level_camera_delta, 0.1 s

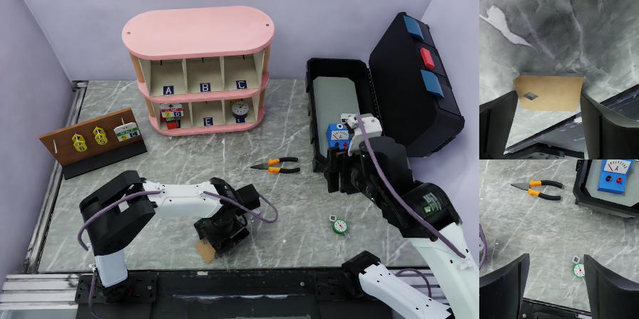R 238 677 390, -18 58 79, 98 0 22, 54. L -57 948 300, -2 100 -1, 64 0 -77, 63. Camera 961, 2 85 52, 100 -2 0

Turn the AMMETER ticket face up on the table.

R498499501501499501503 L500497501501501500460
